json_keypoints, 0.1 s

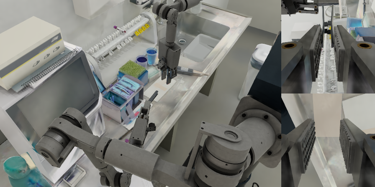R 386 -79 188, 0 -1 -100, 95 -30 1, 25. L 359 118 204, 37 -93 -1, 0 1 -100, 12. Camera 15 649 961, 39 -55 -73, -82 -58 0
{"right": {"points": [386.0, -77.7, 308.4, 365.2, -72.2, 188.2, 407.8, -85.8, 188.5]}, "left": {"points": [315.1, 229.1, 205.2, 359.4, 117.7, 188.4, 359.3, 117.4, 220.4]}}

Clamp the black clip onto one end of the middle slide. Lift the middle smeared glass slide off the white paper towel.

{"right": {"points": [383.2, -68.8, 317.3, 364.0, -66.1, 197.2, 403.5, -73.9, 197.5]}, "left": {"points": [316.5, 232.2, 204.9, 361.3, 121.0, 188.3, 361.1, 120.7, 220.2]}}
